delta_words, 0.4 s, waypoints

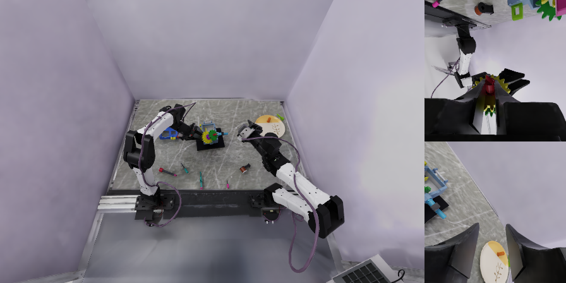R 178 660 512, -51 2 86, 56 -75 35, 44. L -31 736 480, 79 58 -19, 32 -13 94, 13. Camera 937, 1 85 53, 100 -2 0

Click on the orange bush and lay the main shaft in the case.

R right 43 down 43 away 41 tipnear 14 cw 7 tipleft 3 L right 1 down 3 near 1 tipaway 1 tipleft 1 close 13
